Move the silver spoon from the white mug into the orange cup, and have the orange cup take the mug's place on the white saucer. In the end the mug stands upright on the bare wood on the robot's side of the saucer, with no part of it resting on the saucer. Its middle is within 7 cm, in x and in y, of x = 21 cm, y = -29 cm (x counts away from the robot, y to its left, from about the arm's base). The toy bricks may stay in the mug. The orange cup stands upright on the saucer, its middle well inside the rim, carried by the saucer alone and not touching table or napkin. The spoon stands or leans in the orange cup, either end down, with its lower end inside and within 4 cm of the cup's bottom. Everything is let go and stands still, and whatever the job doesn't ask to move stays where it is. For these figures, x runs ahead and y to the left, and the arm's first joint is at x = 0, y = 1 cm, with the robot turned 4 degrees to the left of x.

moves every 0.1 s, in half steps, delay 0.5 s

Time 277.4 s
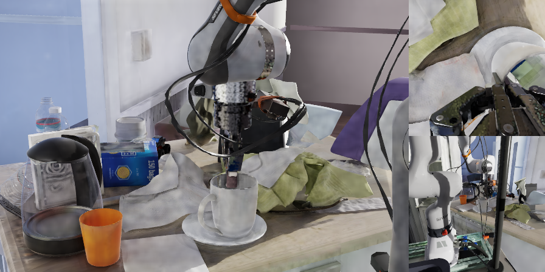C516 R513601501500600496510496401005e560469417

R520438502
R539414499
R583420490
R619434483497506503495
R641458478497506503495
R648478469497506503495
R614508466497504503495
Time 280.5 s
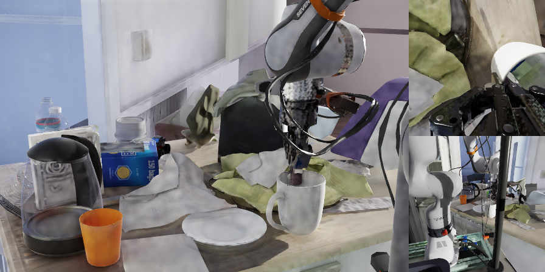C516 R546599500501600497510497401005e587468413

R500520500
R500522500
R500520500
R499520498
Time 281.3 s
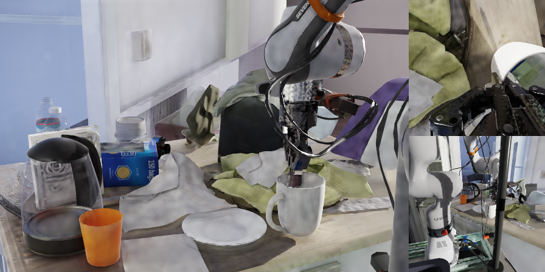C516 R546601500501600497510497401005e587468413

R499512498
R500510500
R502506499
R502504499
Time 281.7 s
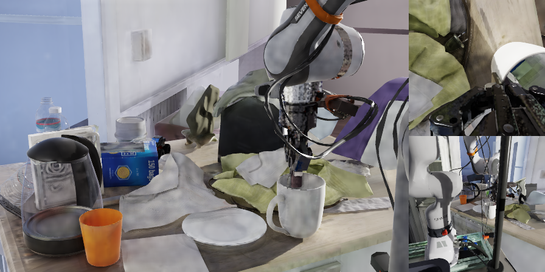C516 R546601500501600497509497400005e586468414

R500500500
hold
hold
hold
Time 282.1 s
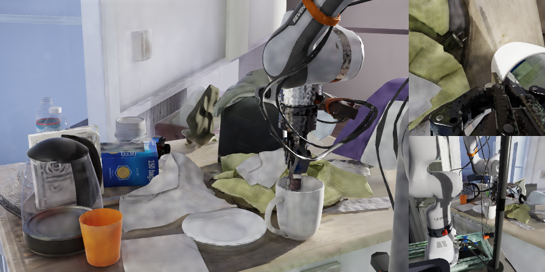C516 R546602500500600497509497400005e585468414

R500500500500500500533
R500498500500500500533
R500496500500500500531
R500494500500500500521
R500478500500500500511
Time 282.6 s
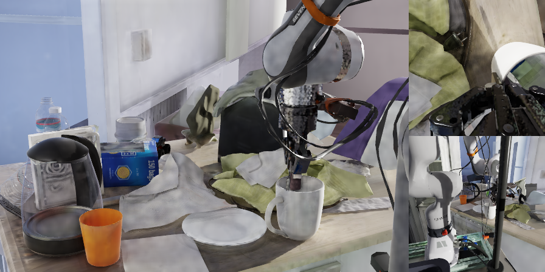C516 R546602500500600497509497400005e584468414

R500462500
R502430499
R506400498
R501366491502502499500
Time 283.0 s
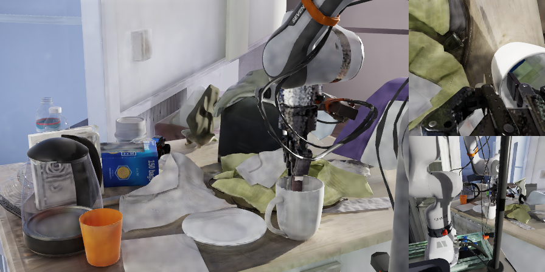C516 R546602500500600497509497400036e584468414

R494342485
R456362463505504502500
R421392443507506501500
R395436423507506497500
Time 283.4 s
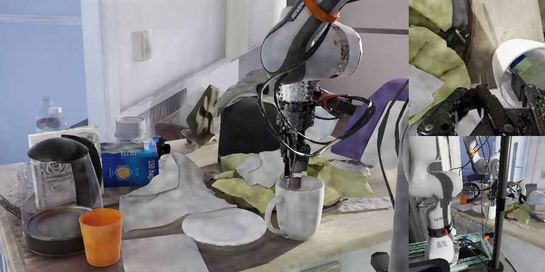C516 R544598501500600497511497401038e587468412

R381470416507506495500
R372492411506506493500
R369500413505506496500
R365500419506506498500
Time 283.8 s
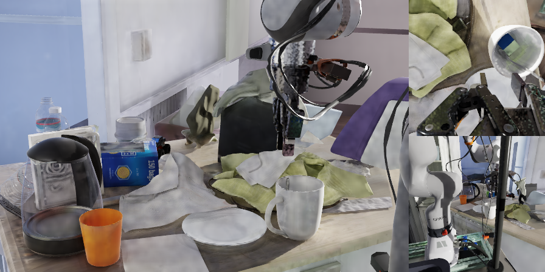C516 R536579499497600499512499401038e596469406

R364502426507506497500
R362502429507508497500
R358502433507508497500
R356498438508508499500
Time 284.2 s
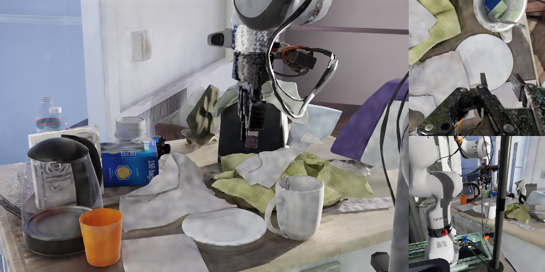C516 R515575486499600502512502401038e596469404

R353498441508508499500
R351502442509508496500
R351508442509508496500
R362534453507508497500
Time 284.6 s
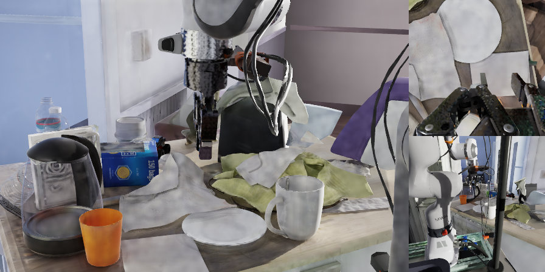C516 R494576472498600505513505401038e587467406

R376558464507508497500
R411576486505508496500
R440586502505508496500
R466572512503508497500
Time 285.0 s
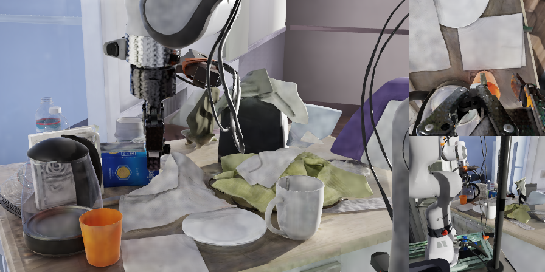C516 R472576461497600508513508401038e573466407

R480554515504508498500
R488526514502506499500
R493504509
R495492509
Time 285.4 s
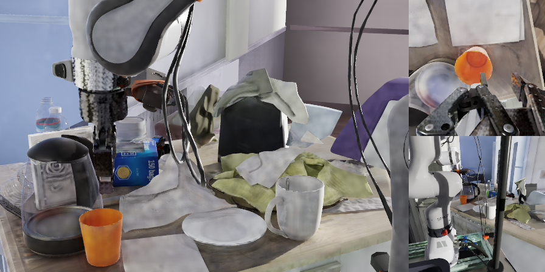C516 R457587454498600510513510401038e558468407

R497488508
R499488507
R499490507
R501490506
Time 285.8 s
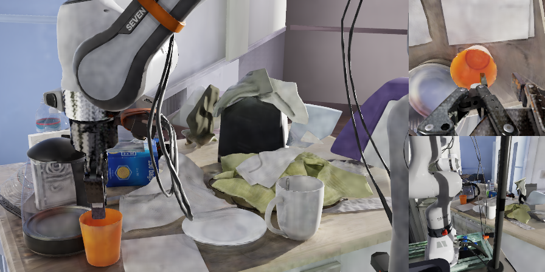C516 R455595455499599510512510401038e550469408

R502494506
R505496502
R506498499
R506498498
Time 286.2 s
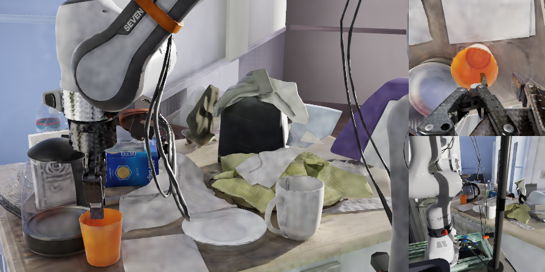C516 R454594456499599510511511401038e549470408

R506498498
R506498498
R504498498
R504496498
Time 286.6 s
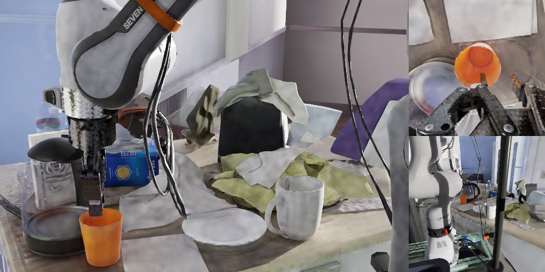C516 R454594457498599511510511401038e549470408

R502496499
hold
hold
hold
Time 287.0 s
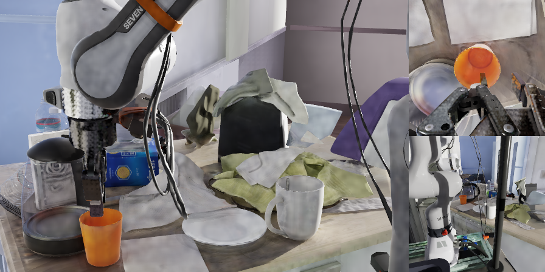C516 R454594456499599510509510401038e549470408

hold
hold
hold
hold
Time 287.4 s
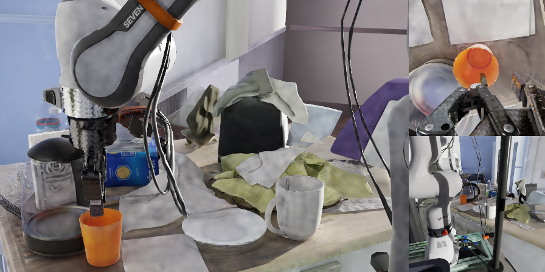C516 R454593456499599510509510401038e549469408

R501514497
R501526493
R501546493
R500566496
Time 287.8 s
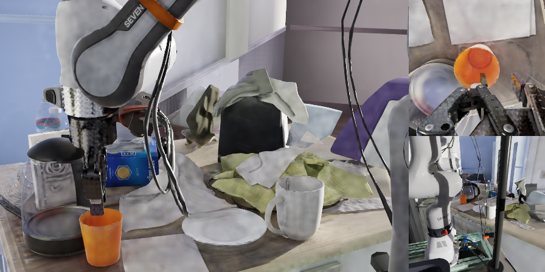C516 R454593456499599511510511401038e550469408

R496574502
R492576506
R490564507
R487552506
R487534501499502507500
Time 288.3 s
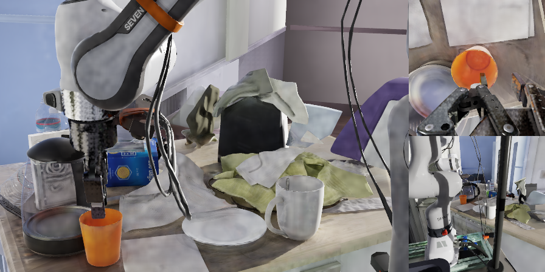C516 R456596455501599510510510401038e548470408

R487522501499502507500
R488516498499502507500
R488512498499502507500
R488512498499502507500
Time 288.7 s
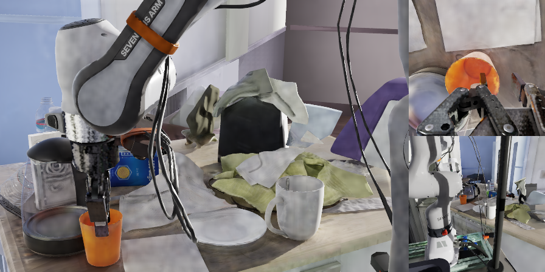C516 R456604456502599512511511401038e543472408

R488512498499502507500
R493514499
R497512499
R499508498
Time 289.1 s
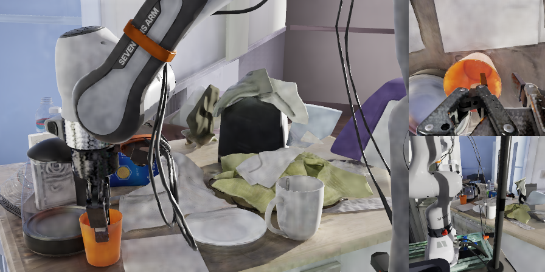C516 R456606456502599512510512401038e542472408

hold
hold
hold
hold
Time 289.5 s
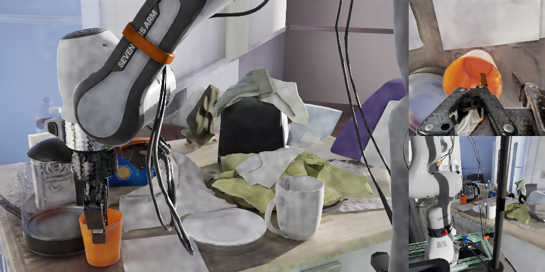C516 R455607456499599511508511401038e541473408

hold
hold
hold
hold
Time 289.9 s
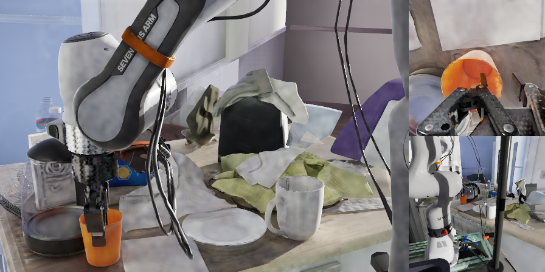C516 R454608456499599511508511401038e541473408

hold
hold
hold
hold
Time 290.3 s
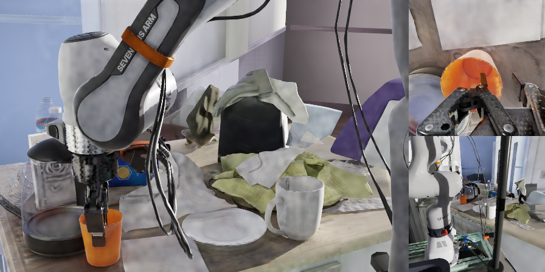C516 R454608456499599511509511401038e541473408

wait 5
R503500501499500498462
R503500501499500498462
R503500501499500498465
R503500501499500498476
R503500501499500498486
hold
hold
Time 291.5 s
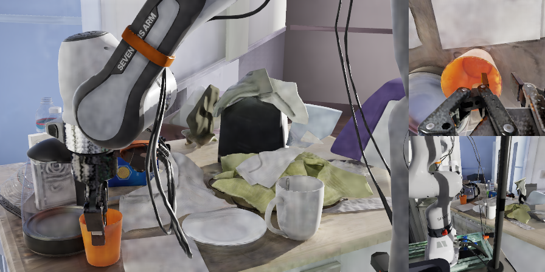C516 R454607456499599511509511401024e541473408

hold
hold
hold
hold
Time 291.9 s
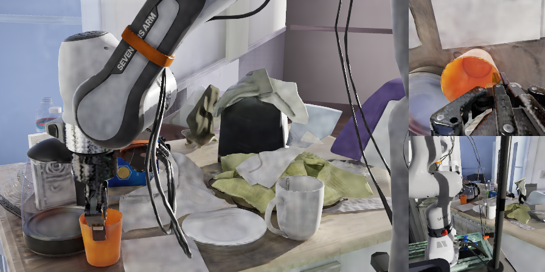C516 R454607456499599511510511401003e541473408

hold
R498482501
R498466501
R507438506
R516414511
R551416528
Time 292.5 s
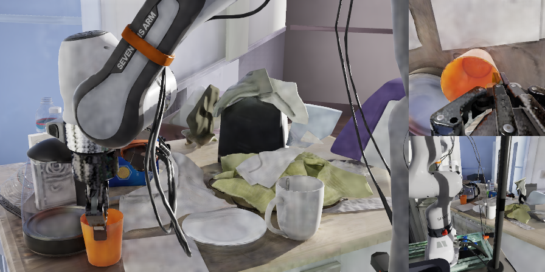C516 R455607456499599511509511401003e541473408

R587424545
R623450558
R650474564
R660488562
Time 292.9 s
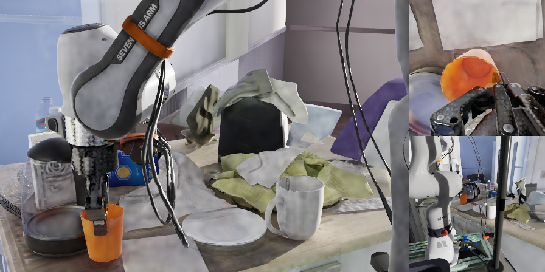C516 R455602456500600509509509401003e545471408

R661492559503496503497
R655492557504496505497
R649492558505496507497
R636502552505496507497
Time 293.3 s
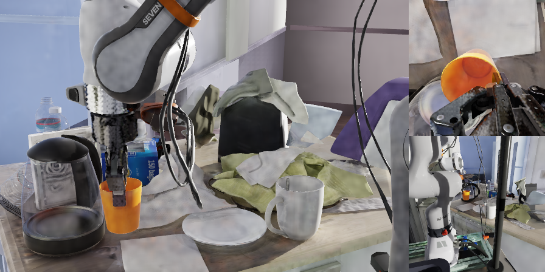C516 R468593464501600509508509401003e558468409

R624514549506496508497
R589534536508496508497
R562552528508496508497
R530554515509496505497
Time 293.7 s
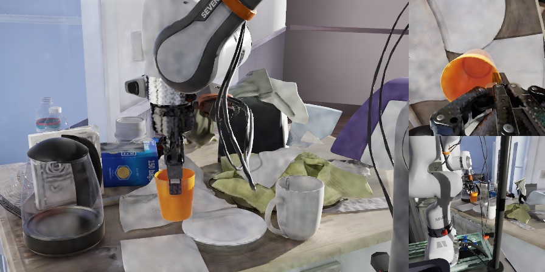C516 R492593475503600508508508401003e572466409

R509552511509496505497
R499536513510496502497
R496522515508496503497
R493512514508496503497
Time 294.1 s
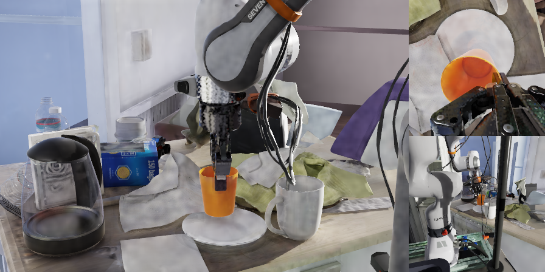C516 R510596481501600507508507401003e580466409

R491504515509496505497
R490502513509498505497
R492502512509498505497
R495504509506498504497
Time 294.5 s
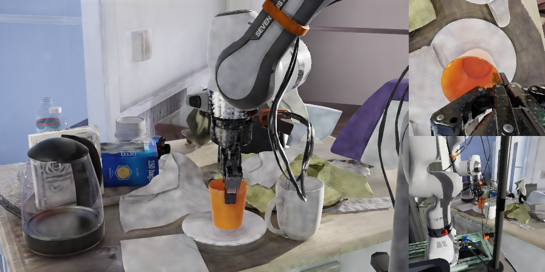C516 R512602481501600507508507401003e579466410

R499504507
R500502504
hold
hold
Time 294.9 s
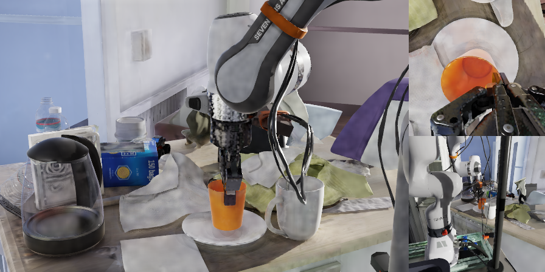C516 R511602482500600509509509401003e578466410

hold
hold
R502506499
R500512500
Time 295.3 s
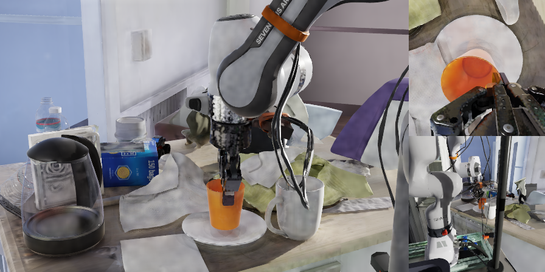C516 R511603482499599511510511401003e577466410

R499512498
R499514498
R499516498
R499516498
R497514499
R497512499
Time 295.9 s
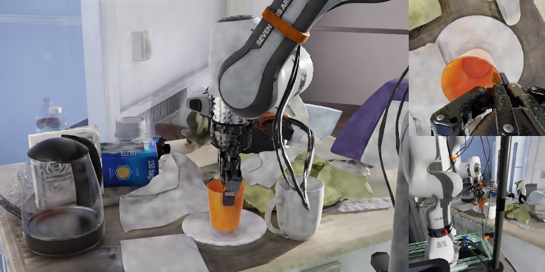C516 R511604483498599511510511401003e577466410

R495508498
R495506498
R494504496
R494502496
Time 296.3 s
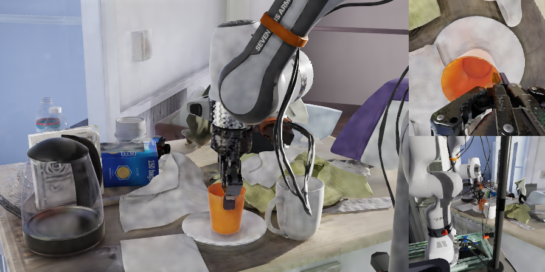C516 R511606483499599511510511401003e575466411

R494502496
R494502496
R494502496
R494502496
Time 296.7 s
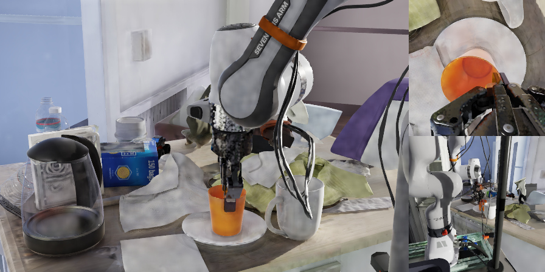C516 R512606483499599512510512401003e574466412

R496502495
R497502497
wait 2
R502500499499498498531
R502500499499498498531
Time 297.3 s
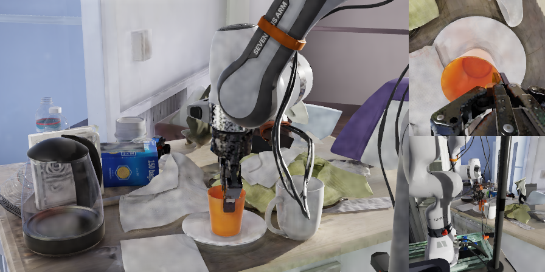C516 R511607483498599511509511401003e573466412

R502498499499500498529
R503494501499500498519
R503478501500500500509
R503464501
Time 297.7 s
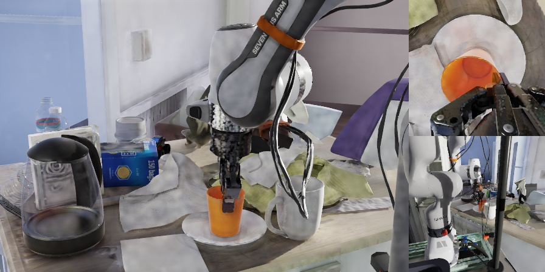C516 R511607482498599511509511401005e573466412

R503436497500496500500
R504412494502492499500
R505388491502474499500
R510372493504458500500
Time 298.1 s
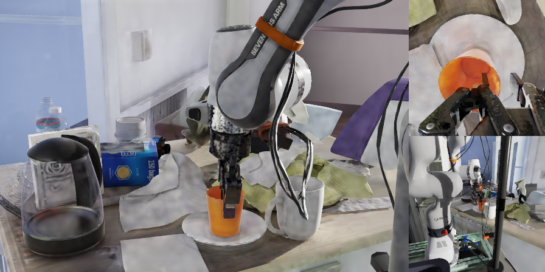C516 R511607482499599511510511401035e574466412

R539372494504444500500
R563378495504436500500
R598408495505432502500
R621436498505432502500
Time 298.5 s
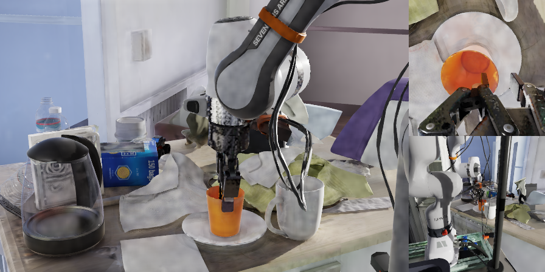C516 R509601481498600510514510401035e580467409

R628466495506436504500
R624486490506440504500
R606492487506448504500
R591494489505454502500
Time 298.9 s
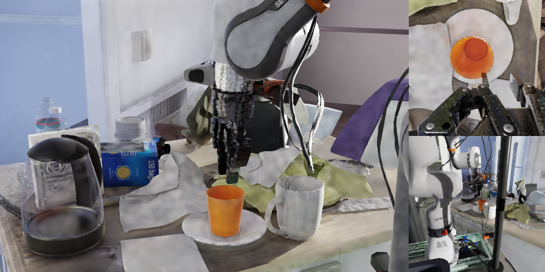C516 R513585480495600509543510410035e597470403

R570492491507466501500
R557492495507474501500
R540492498506484499500e549540472
R530492500506492498500e537532480
